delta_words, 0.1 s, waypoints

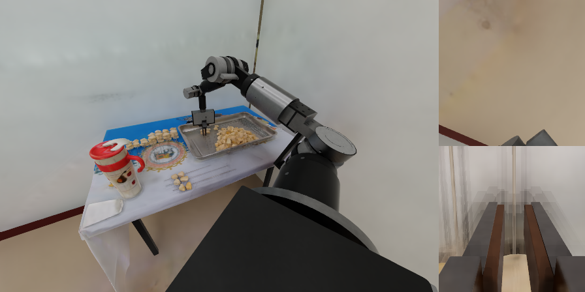R -101 532 881, 0 100 0, -97 0 -24, 9. L -589 252 -302, 3 100 0, 82 -2 -57, 74. Base. Head -55 36. Camera 556, 0 59 81, 100 0 0

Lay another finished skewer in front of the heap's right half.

R down 3 tipaway 0 close 2 L right 0 B500500500 E502500
